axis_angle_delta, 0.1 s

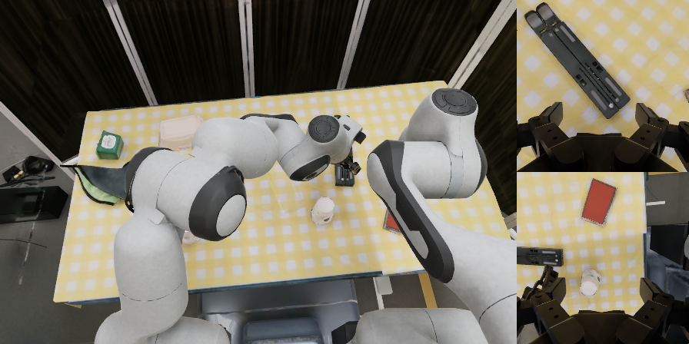R 336 -260 313, 2 1 -100, -100 3 -2, 85. L 518 -191 124, 26 -30 -92, -72 -70 3, 85. Camera -45 49 1121, 47 1 -88, -2 -100 -2

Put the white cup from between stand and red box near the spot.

left position: -4.6 4.0 0.6; rotation: -0.24 -0.35 -0.90 13.8; gripper: 8.5
